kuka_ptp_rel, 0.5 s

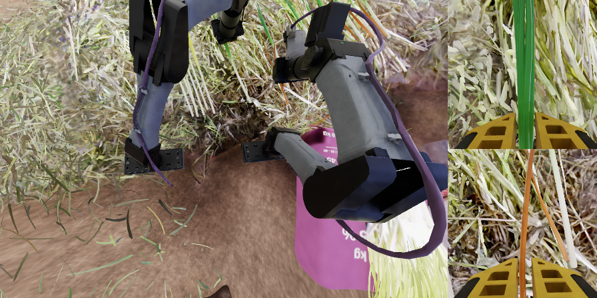R joints -12 53 40 -43 -7 -10, 244 -248 232, 56 1 -83, 2 -100 0, 7. L joints -40 137 122 -56 -16 -49, 447 -87 174, 42 1 -91, 20 -98 7, 12. Camera -83 -2 655, 19 -7 -98, -10 -99 5

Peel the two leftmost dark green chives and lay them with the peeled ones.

R: PTP_REL {A1 -0.02, A2 0.12, A3 0.10, A4 -0.31, A5 -0.13, A6 -0.04}
R: GRIP(1.5)
L: PTP_REL {A1 -0.01, A2 -0.08, A3 0.14, A4 0.18, A5 -0.10, A6 0.00}
L: GRIP(7.7)
